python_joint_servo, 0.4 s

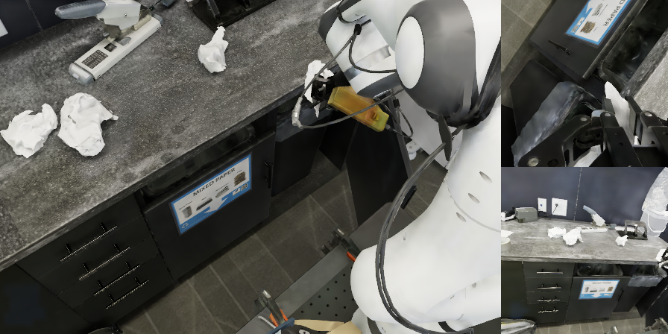R joints -33 9 2 -141 66 153 -39, 467 -231 81, 45 22 -86, 66 57 49, 18. Camera 6 334 942, 42 -32 -85, -61 -79 0
arm.servo_j([-0.584, 0.156, 0.043, -2.455, 1.147, 2.669, -0.688])
arm.gripper.move(0.018)

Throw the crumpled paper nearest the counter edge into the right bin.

arm.servo_j([-0.699, 0.292, 0.024, -2.373, 1.416, 2.611, -1.005])
arm.gripper.move(0.000)
